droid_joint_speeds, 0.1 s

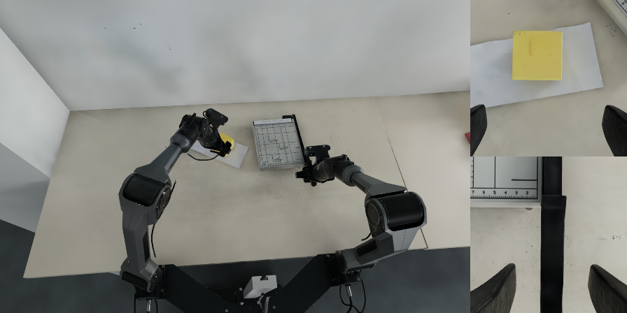R joints 6 91 -41 -2 25 6, 310 -270 66, 31 1 -95, 2 -100 0, 57. L joints -26 115 -91 -6 50 18, 429 83 132, 28 -21 -94, -63 -78 -1, 94. Camera -101 47 988, 48 -3 -87, -7 -100 0

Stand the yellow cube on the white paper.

[-0.01, -0.48, -0.05, 0.00, 0.42, -0.01, 0.32, 0.00, 0.00, 0.00, 0.00, 0.00, 0.00, 0.05]
